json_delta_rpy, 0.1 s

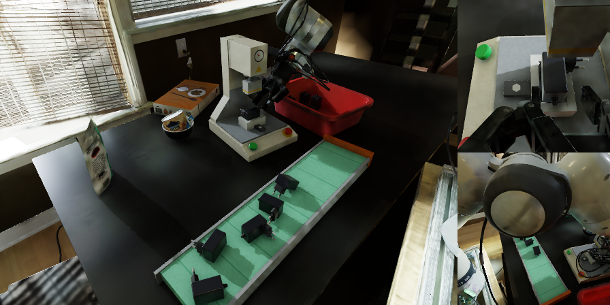R 636 -241 116, 26 67 -69, 93 -36 0, 47. Camera 191 502 535, 51 -63 -59, -80 -60 -4

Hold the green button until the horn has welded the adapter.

{"arm": {"position": {"x": -27.1, "y": 4.5, "z": -0.1}, "rotation": {"roll": -0.6, "pitch": 0.2, "yaw": 0.0}, "grip": 0.09}}
